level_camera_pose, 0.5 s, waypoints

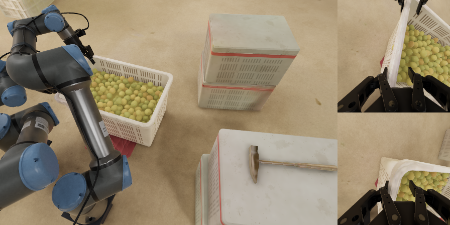R -455 794 896, 38 90 -20, 91 -40 -7, 56. L -530 789 684, 40 84 36, 91 -41 -7, 56. Camera 1073, 0 82 57, 100 0 0
R386698474538590480591460493056 L368697421540584536591459493056

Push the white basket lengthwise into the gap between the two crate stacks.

R388698474539590481591459493056 L369697421539585535592461493056
